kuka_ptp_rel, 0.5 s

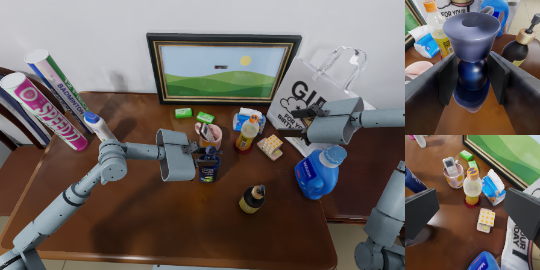R joints 151 -80 -74 -99 44 108 -46, 637 -283 281, 45 55 -71, 77 -64 -1, 88. L joints -128 -86 138 -113 -33 63 22, 549 -28 207, 22 -81 -55, -96 -27 1, 37. Base. Head 0 57. Camera 263 0 784, 54 0 -84, 1 -100 1

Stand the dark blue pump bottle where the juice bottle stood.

R: GRIP(88.0)
L: PTP_REL {A1 1.12, A2 -0.01, A3 7.44, A4 -2.89, A5 -6.95, A6 1.77, A7 7.23}
L: GRIP(30.5)
